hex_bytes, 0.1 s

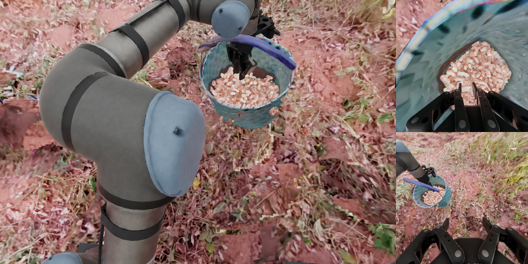R 388 328 268, 2 86 51, 100 1 -6, 88. L 125 611 559, 4 99 -10, 49 -11 -86, 31. Camera 813, -3 88 48, 100 3 0

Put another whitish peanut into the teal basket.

800800800800800800000800800800800800800A6F
